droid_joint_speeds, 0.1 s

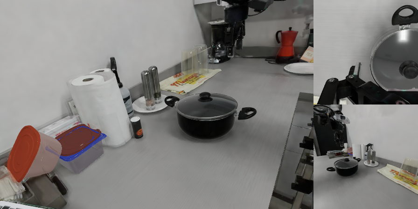R joints -4 -6 -6 -134 -8 127 -5, 477 -106 302, -4 -7 -100, 1 100 -7, 88. Camera 260 604 478, 60 -66 -45, -77 -62 -13

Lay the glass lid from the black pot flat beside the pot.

[0.07, 0.31, 0.08, 0.13, 0.09, 0.19, 0.15, 0.00]
